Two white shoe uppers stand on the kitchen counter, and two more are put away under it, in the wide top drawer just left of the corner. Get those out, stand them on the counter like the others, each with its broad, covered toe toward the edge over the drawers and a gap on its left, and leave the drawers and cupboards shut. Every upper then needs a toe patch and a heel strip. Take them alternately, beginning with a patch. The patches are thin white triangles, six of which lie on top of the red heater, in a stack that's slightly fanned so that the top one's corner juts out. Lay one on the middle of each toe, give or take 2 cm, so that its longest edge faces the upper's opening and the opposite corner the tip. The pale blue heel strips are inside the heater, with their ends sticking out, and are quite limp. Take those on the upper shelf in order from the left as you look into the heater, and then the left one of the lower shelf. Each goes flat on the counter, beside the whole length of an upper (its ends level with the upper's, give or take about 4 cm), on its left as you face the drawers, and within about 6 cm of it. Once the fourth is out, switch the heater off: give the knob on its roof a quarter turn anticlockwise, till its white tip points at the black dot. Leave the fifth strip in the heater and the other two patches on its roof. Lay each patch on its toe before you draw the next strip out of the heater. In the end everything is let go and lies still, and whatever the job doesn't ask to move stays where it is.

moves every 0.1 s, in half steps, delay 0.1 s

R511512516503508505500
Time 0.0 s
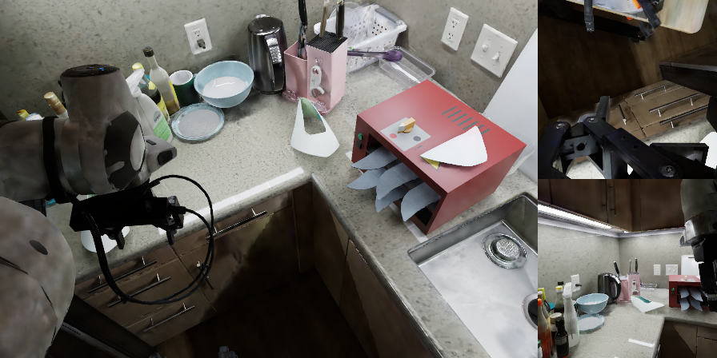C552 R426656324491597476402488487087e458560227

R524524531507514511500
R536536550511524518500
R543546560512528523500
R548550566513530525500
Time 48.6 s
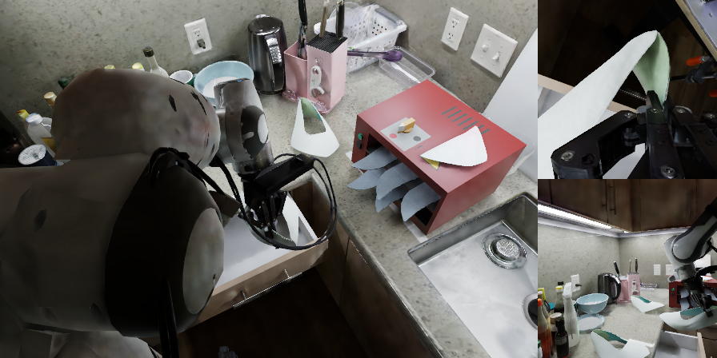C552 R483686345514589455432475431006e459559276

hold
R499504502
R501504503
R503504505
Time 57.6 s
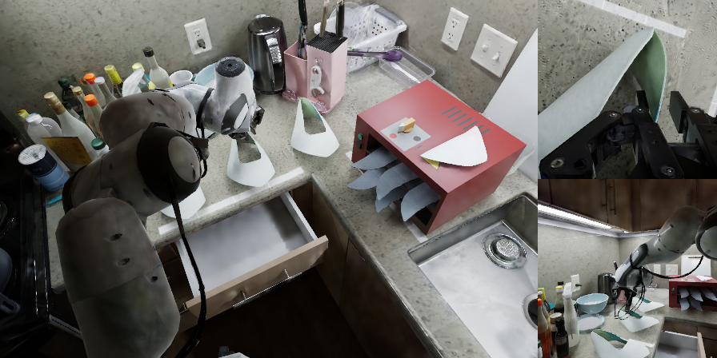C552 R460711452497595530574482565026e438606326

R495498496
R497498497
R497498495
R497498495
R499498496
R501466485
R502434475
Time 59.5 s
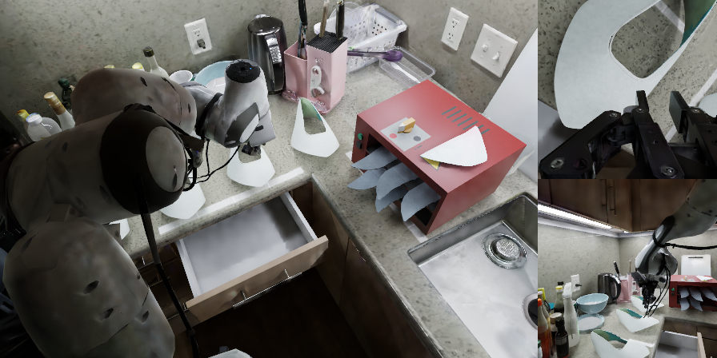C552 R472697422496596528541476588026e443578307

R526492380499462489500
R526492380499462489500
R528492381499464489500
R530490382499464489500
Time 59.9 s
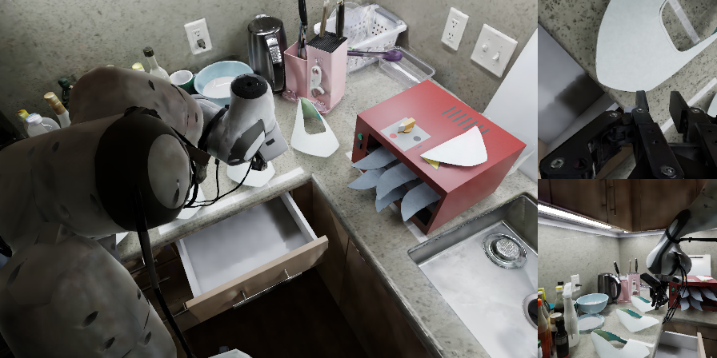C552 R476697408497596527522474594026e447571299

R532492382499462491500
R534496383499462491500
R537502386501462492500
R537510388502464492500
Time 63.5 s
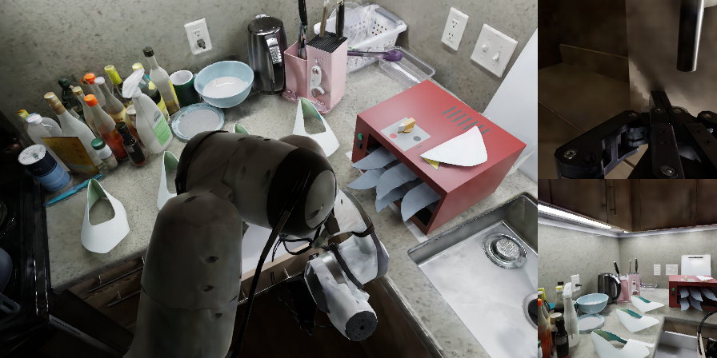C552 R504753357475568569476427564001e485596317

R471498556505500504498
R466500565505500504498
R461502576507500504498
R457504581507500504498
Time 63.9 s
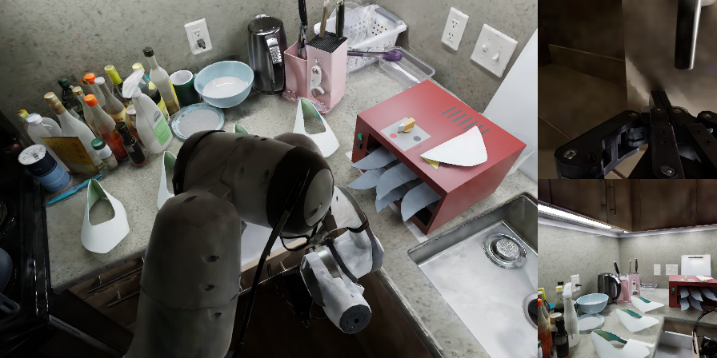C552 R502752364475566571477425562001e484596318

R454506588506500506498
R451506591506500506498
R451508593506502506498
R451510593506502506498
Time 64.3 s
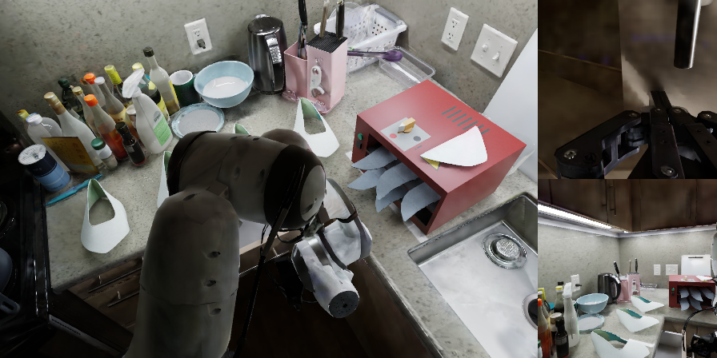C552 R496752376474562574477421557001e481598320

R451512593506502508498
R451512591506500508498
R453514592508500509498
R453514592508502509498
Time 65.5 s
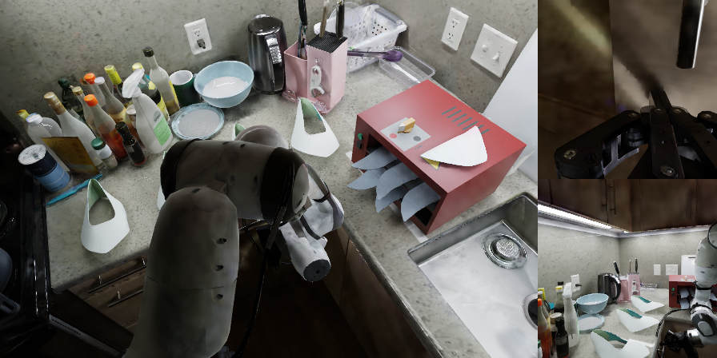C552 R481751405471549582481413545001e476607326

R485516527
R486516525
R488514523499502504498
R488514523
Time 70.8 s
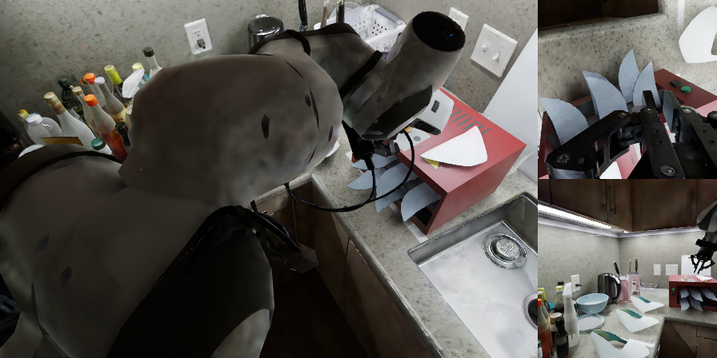C552 R540654382492595531473468591018e470560274

R612526511467522498510
R611526513467522498519
R611524513468520496510
R585520509474516496509
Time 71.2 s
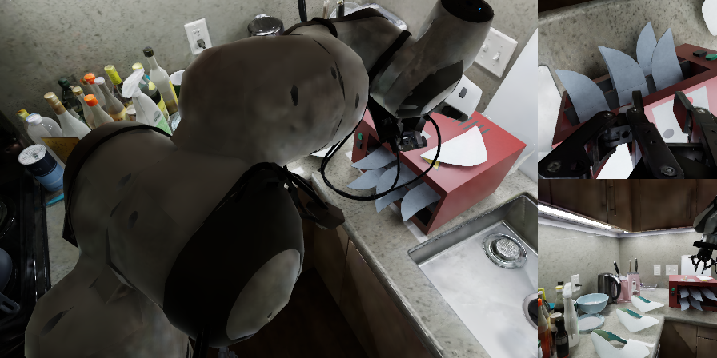C552 R554656383495598521481479596037e476565285

R580518507474514496510
R572516505476514496509
R571512502476514496507
R557512500480512498500
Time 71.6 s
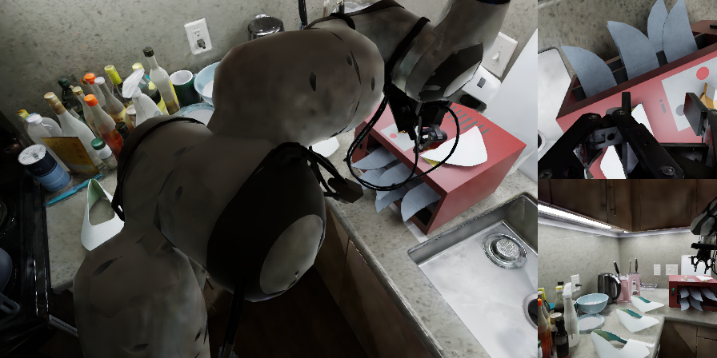C552 R563657385497599514485486598052e480571294

R551512500482512498509
R547510498482512496509
R543508497484510497509
R539508496484510497500
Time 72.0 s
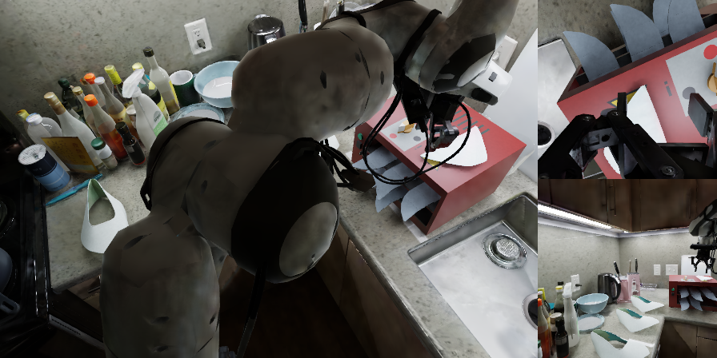C552 R569658386498600509489491599059e484576299

R535508495484510497500
R535508495484510497500
R533508494486508498500
R533508494486508498500
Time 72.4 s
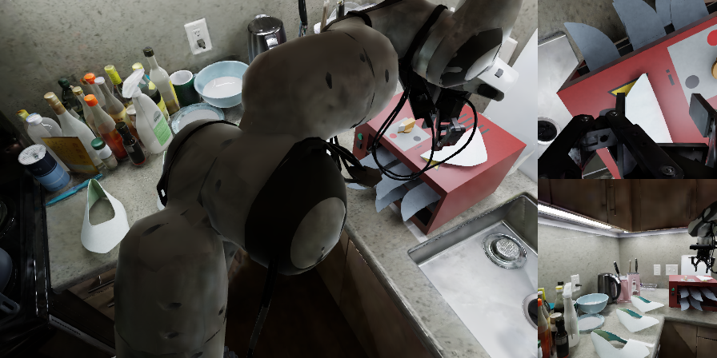C552 R573659387498600506491494599061e487580302

R528506492488508498500
R521506492489508496500
R515504492490506497500
R509504490490506497500
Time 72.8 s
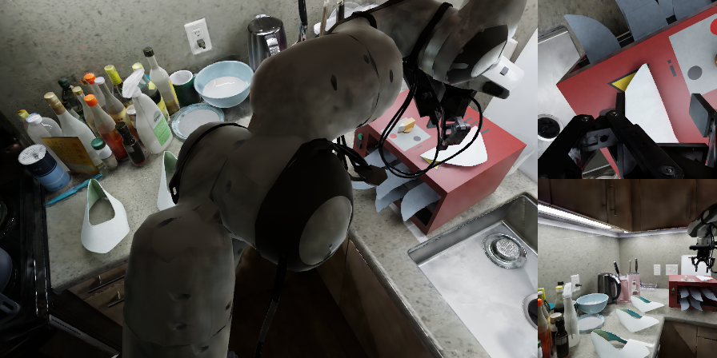C552 R576659387499600504492496600061e488582304

R508504488490506499500
R508504488490506499500
R509504492492504498500
R506504496494502498500
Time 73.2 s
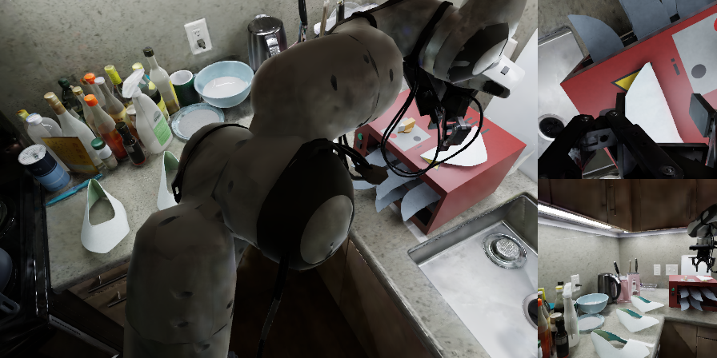C552 R576659386499600502494498600061e489583304

R503502499
hold
hold
hold
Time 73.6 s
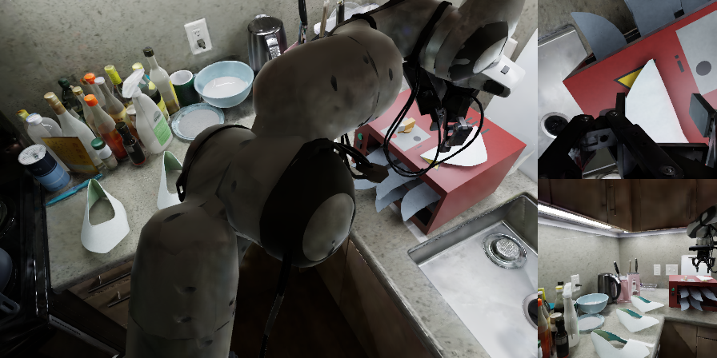C552 R577660386500600499495501600061e489584305

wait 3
R495518496
R493538496
R491554495
R492562498
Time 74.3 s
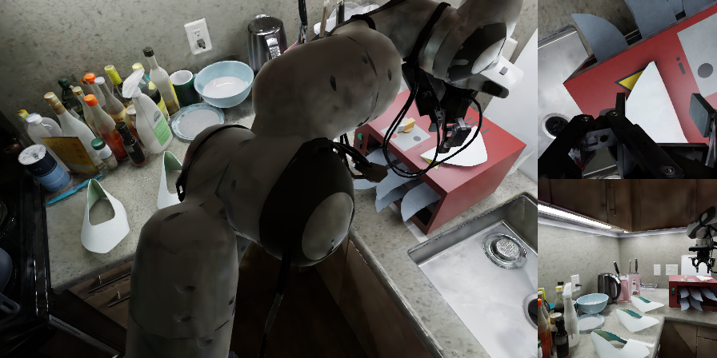C552 R577660386499600499495501600061e489584306

R497562501
R499560502
R499542502505498497500
R501526503507498498500
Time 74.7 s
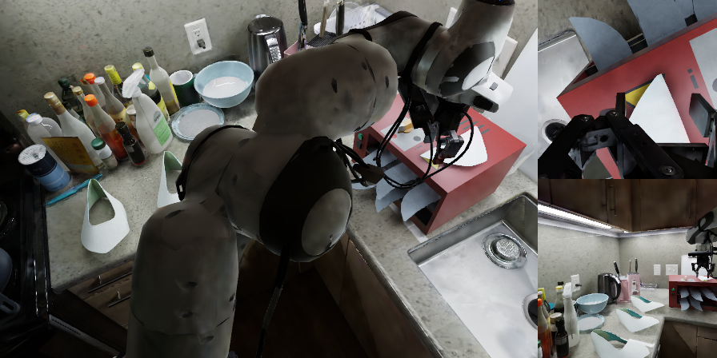C552 R576670385499600497495503600061e489585307

R501512504507498498500
R501504504507498498500
R499504504507498498460
R499504504506498500460
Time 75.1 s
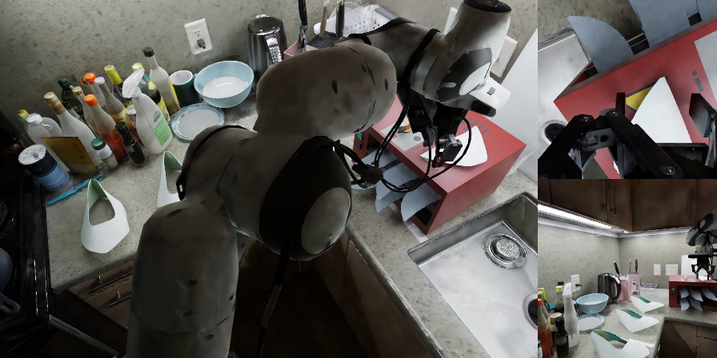C552 R576671385500600497495503600059e489586307

R495504503506498500460
R494500500506498502460
R494498500504500501460
R494498498503500503460
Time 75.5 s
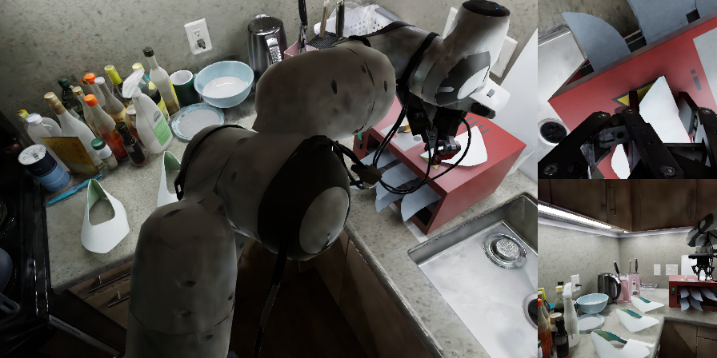C552 R576672386501600499494501600040e488585307

R496498499501500503460
hold
hold
hold
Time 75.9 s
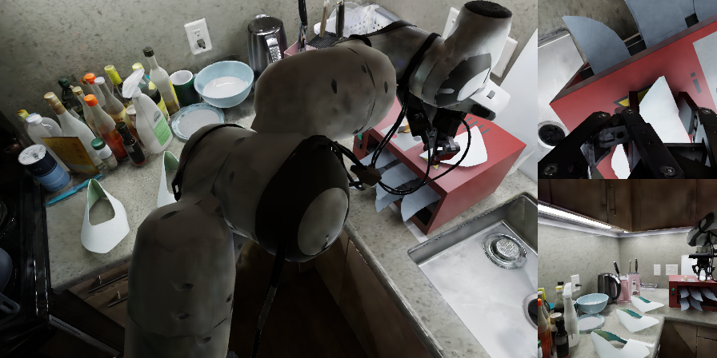C552 R576672385500600500494500600040e488584306

hold
R499466502
R499434504
R477418518
R454414531497504501490
R435442544496506501490
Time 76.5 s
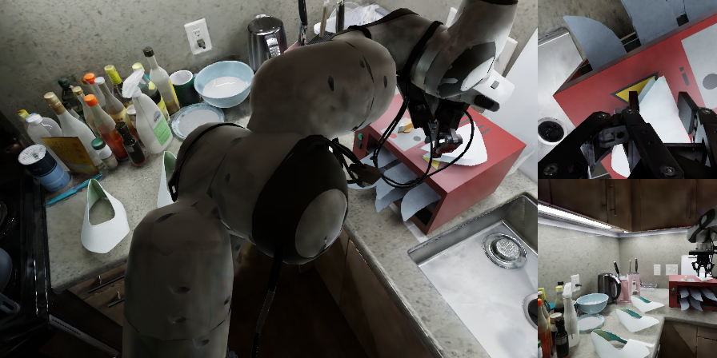C552 R575665387500600502494498600040e487583306

R424470551494508500490
R424492553494508500490
R427504550492510498490
R430504547492510498490
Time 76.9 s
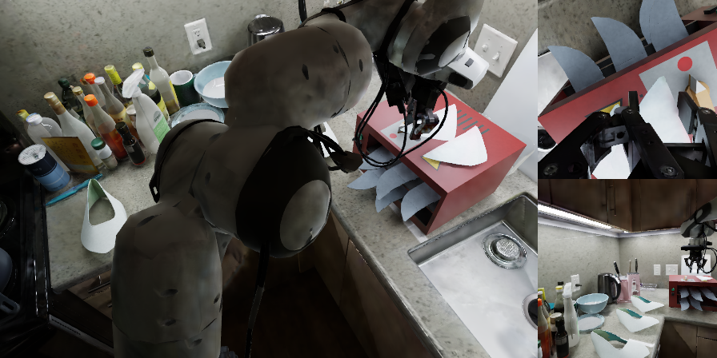C552 R563659396499600503495497600040e482581306

R433506545492510498490e483506513
R433506543492510498490e485508514
R435506544492510498490
R436502549495510496490
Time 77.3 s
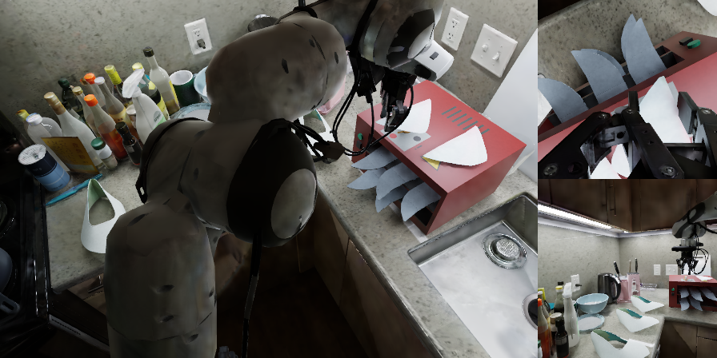C552 R551660404498600502498498600040e479581308

R435500550495510496490
R436500553495510496490
R438500555494510494490
R439502558494510494490
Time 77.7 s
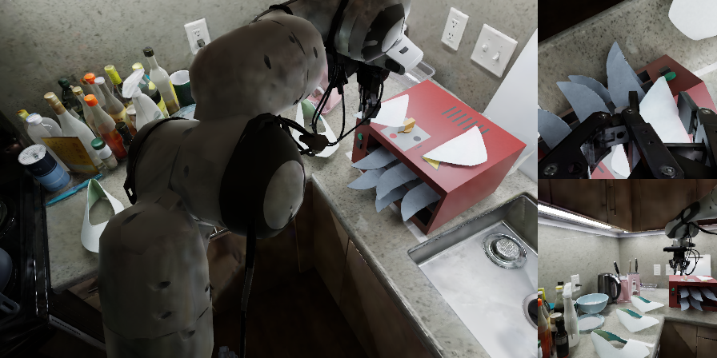C552 R538660411497600503501497600040e475582309

R439506558494510494490
R439508558493510496490
R439510558491510495490
R441510559491510495490
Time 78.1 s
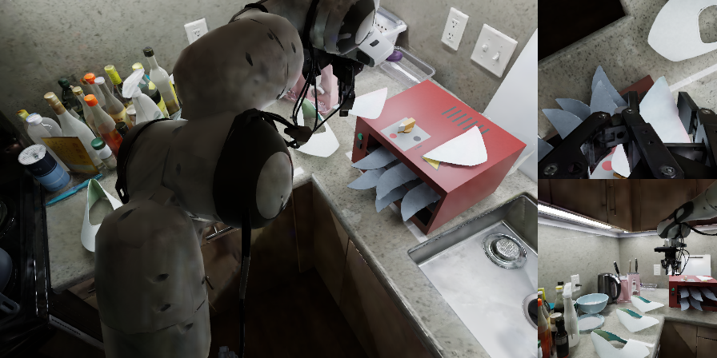C552 R527660420497600503503497600040e472583312

R440512561491510495490
R440520561493510496490
R443530559494510494490
R449546555493510496490
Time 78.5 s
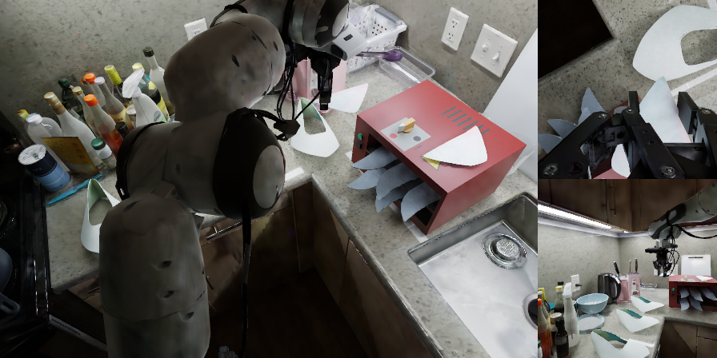C552 R515662428498600502506498600040e469588316

R452560552493510496490
R462574545495510496490
R470584541495510496490
R477590537499510497490
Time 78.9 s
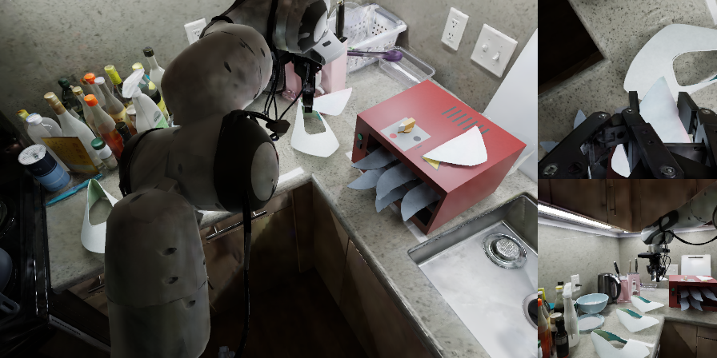C552 R507670433498600500509500600040e467593321

R484594537501510496490
R487596534501512496490
R486598529501512498490
R491572522501510498490
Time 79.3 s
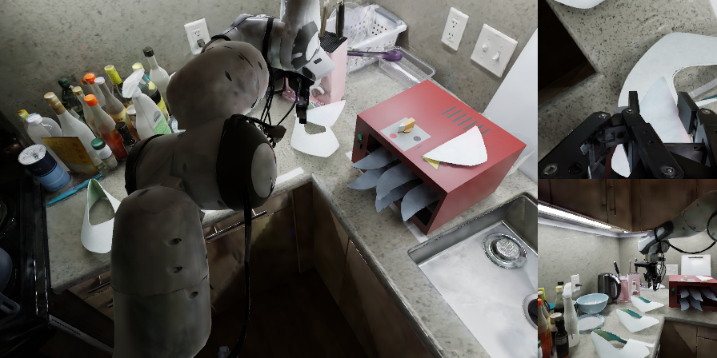C552 R504683437499600500512501599040e466599324

R494566519501508498490
R496560518
R494558517
R498546514
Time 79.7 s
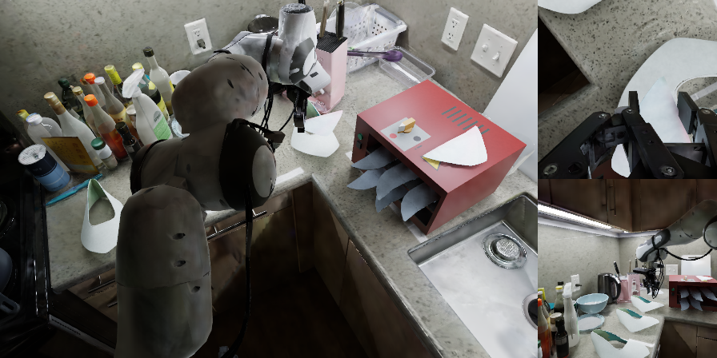C552 R502692438500600499513501599040e465603326

R498544512
R498538512
R498536512
R497534510
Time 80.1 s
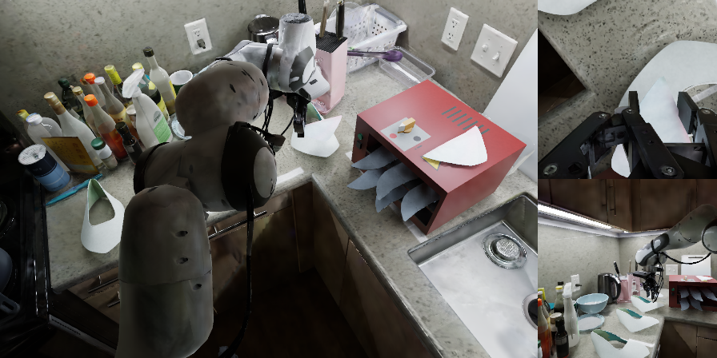C552 R502698438500600499513501599040e465605327

R499534510
R499532510
R499532510
R497532510
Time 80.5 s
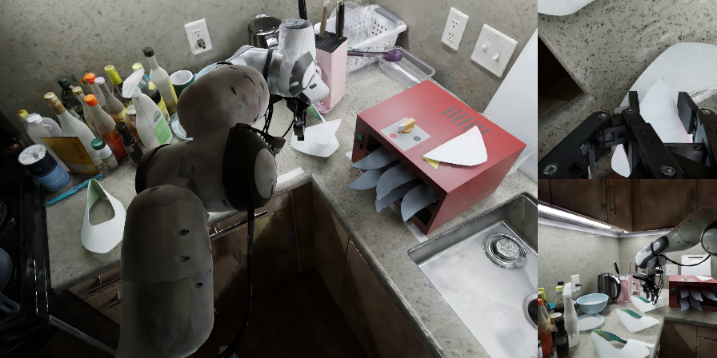C552 R502701439500600499514501599040e465606328

R499526510
R499520508
R499514508
R499512508
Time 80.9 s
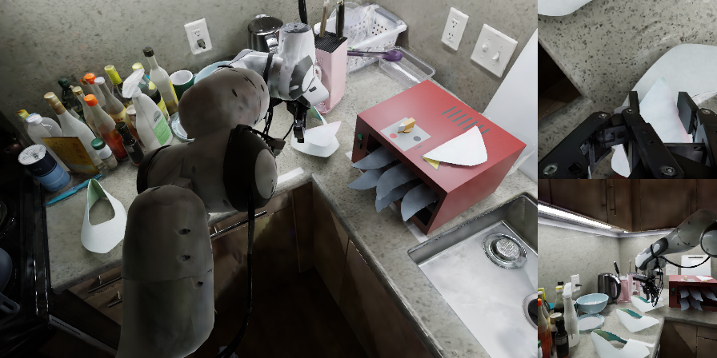C552 R502703439500600499514501599040e465608328

R499510508
R499510508
R499510508
R500508506
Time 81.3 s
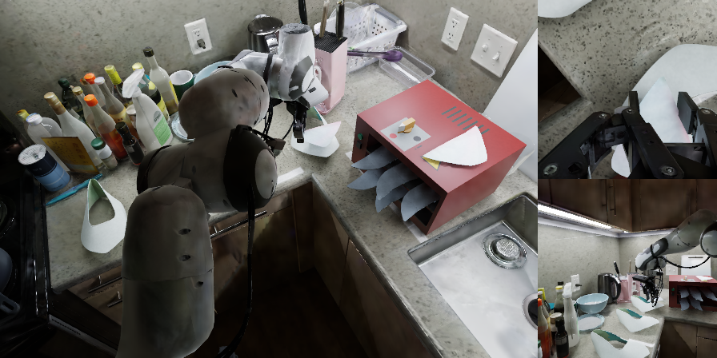C552 R502704439500600499515501599040e465608329

R502504507
R502500507
R503498505
R503498503
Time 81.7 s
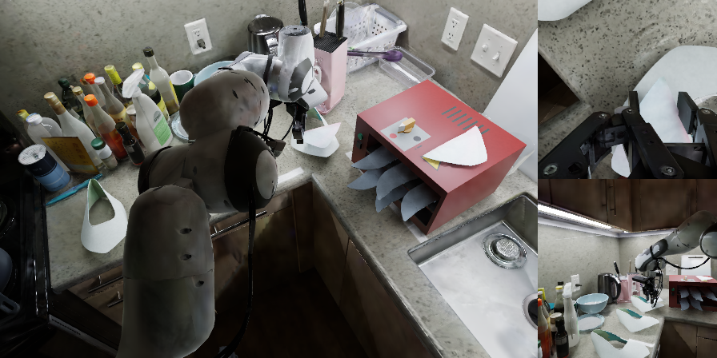C552 R501705439500600500516500599040e465609329

hold
hold
hold
hold
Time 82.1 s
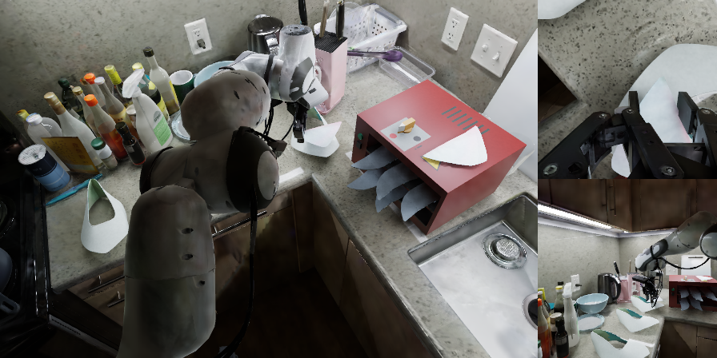C552 R502705440500600500516500599040e466609329

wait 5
R499510497
R499522497
R498532499
R499540502500502500490
R501530504
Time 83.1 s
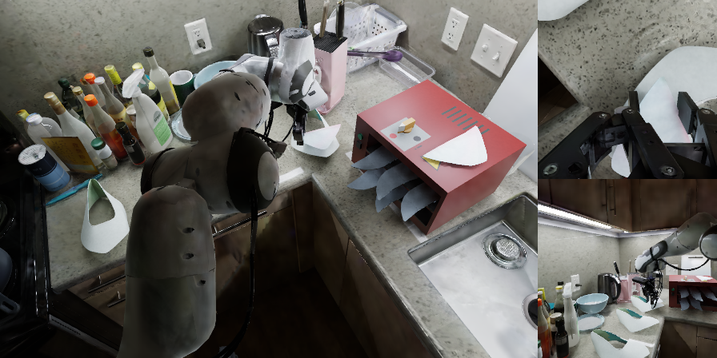C552 R502707439500600499516501599040e466610329

R501518509
R503506511
R502500513
R503498511504502499526
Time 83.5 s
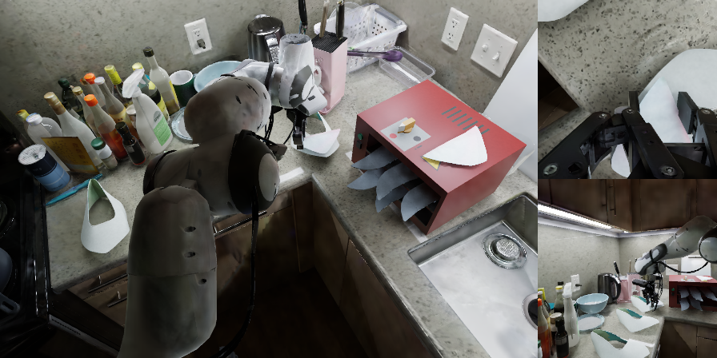C552 R501710439500600498516502599040e466612330

R503500511504502501526
R501502509504502501526
R502502507504500501519
R501502504502500501510
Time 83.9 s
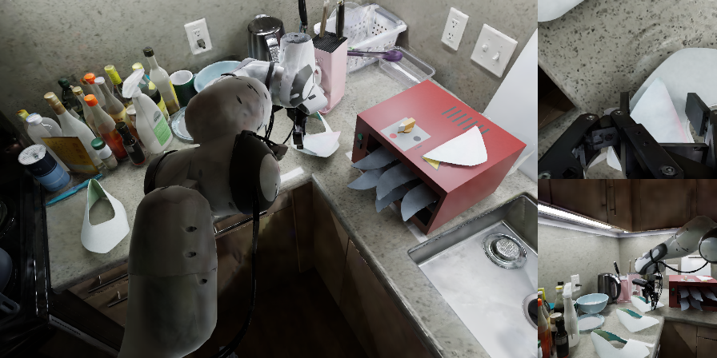C552 R502710440500600499516501599059e466612330

hold
hold
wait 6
R501470498
R501438498
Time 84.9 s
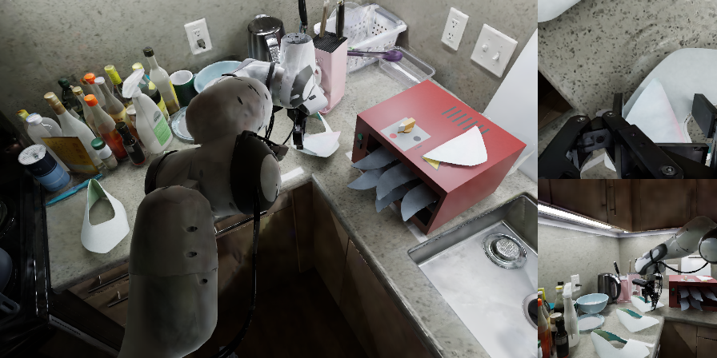C552 R502710440500600500517500599065e466612330

R508404488
R515378473
R532388447496486494500
R545410426495474490500
